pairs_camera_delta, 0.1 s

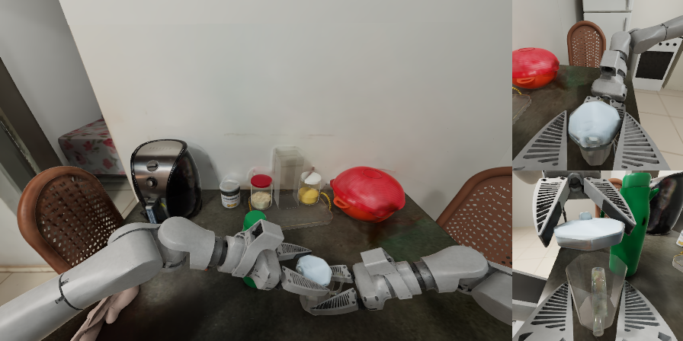R 155 326 557, -88 34 34, 14 -48 86, 86. L 141 244 504, 88 33 35, 16 50 -85, 91. Base. Camera 662, -1 -87 -50

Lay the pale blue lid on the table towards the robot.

R: position x=-11 y=-14 z=+35 rotation rx=+0.0 ry=+0.1 rz=+0.1 grip=-11 | L: position x=-4 y=+3 z=+3 rotation rx=-0.1 ry=-5.0 rz=-2.3 grip=-11 | base forward=+0 left=+0 turn_left=+0.0
